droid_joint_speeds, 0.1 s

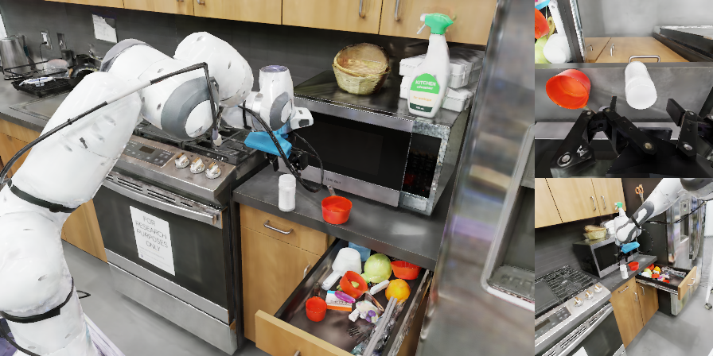R joints -22 39 31 -91 -25 137 13, 750 45 131, 22 2 -98, -8 100 0, 78. Camera -156 -636 736, 67 56 -48, 64 -77 0

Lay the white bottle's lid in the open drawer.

[0.03, 0.08, -0.02, 0.05, -0.03, 0.03, 0.02, 0.12]
